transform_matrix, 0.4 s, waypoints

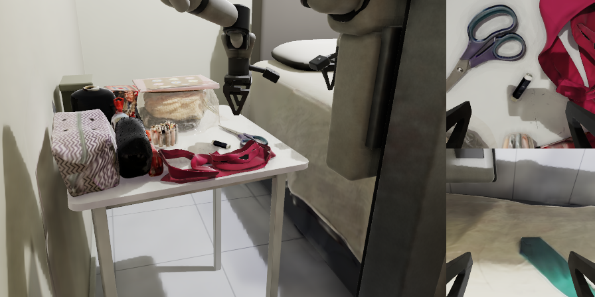R 320 -186 143, 5 -1 -100, 100 0 5, 89. L 350 134 121, -1 0 -100, -86 50 1, 89. Camera -586 576 421, 85 -36 -38, -39 -92 0
right matrix: 0.003 0.999 0.051 0.320 1.000 -0.002 -0.013 -0.186 -0.013 0.051 -0.999 0.143; gripper: 0.089
left matrix: -0.504 -0.864 -0.010 0.350 -0.864 0.504 0.001 0.134 0.004 0.009 -1.000 0.121; gripper: 0.089

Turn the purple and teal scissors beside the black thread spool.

left matrix: -0.850 -0.526 0.002 0.389 -0.526 0.850 0.002 0.097 -0.003 0.001 -1.000 0.085
